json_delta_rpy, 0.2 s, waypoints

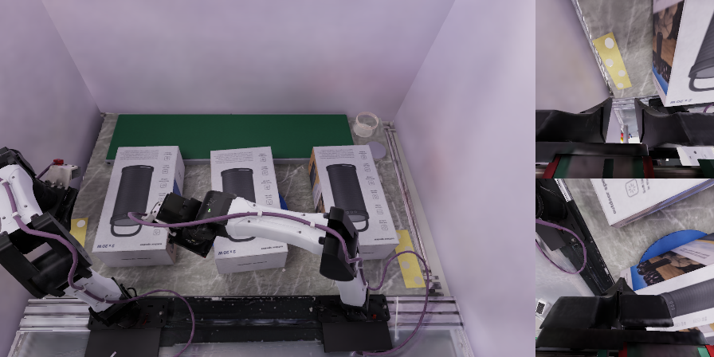R 128 111 159, 14 37 -92, 94 -35 1, 0. L 203 482 151, 15 -2 -99, -19 -98 -1, 46. Camera -184 -18 956, 55 -6 -83, -4 -100 5

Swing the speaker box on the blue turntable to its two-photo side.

{"right": {"position": {"x": -7.7, "y": -25.6, "z": -20.9}, "rotation": {"roll": -1.6, "pitch": 0.8, "yaw": 2.2}}, "left": {"position": {"x": -4.7, "y": 18.9, "z": -56.1}, "rotation": {"roll": 5.6, "pitch": 9.9, "yaw": -1.4}, "grip": 0.53}}
